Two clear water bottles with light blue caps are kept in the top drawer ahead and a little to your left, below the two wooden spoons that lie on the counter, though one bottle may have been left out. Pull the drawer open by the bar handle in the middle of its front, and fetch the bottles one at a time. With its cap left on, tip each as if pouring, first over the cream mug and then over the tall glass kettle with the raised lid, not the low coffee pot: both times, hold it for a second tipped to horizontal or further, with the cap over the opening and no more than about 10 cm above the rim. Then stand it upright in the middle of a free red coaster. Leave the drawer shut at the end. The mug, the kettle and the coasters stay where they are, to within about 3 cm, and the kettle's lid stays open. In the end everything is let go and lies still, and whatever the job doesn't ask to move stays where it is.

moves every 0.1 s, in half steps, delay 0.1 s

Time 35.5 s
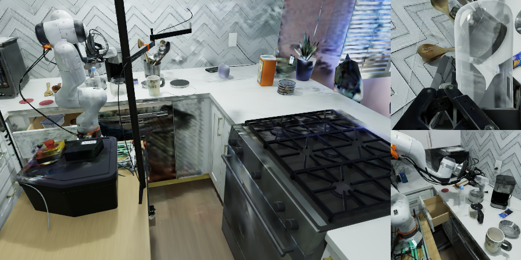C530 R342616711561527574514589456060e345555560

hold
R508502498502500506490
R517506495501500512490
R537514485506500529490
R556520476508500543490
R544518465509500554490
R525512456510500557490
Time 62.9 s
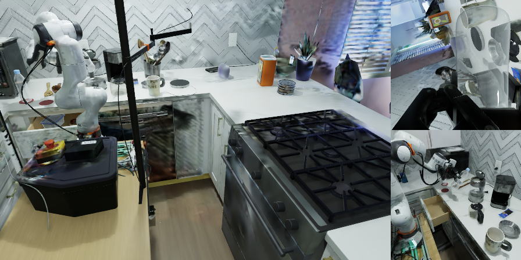C530 R317621670590529532462588527061e334557572

R331540452551472565490
R331540454549474565490
R330538456549474565490
R330538458548474566490
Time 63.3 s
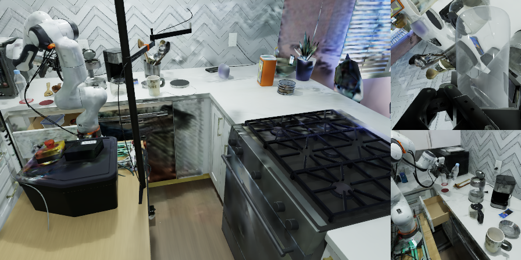C530 R290627664571543556432563537061e335556563

R330538456548474566490
R332538458545474564490
R333536462547474564490
R352542469541478557490
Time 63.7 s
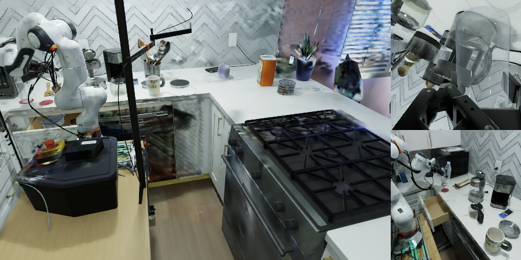C530 R264632657545546576411530535061e334556559

R366552475535480550490
R396570486524486541490
R419584492516492533490
R446596499506498523490
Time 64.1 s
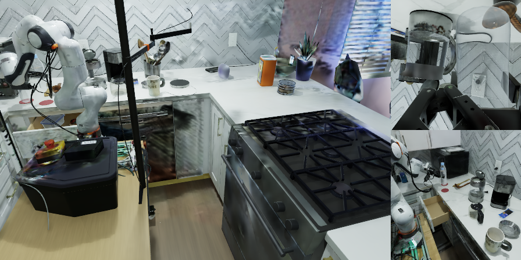C530 R249640653528539587404508527061e331557563

R463602502502500516490
R474594503501502512490
R480584502501504510490
R484566500502506508490
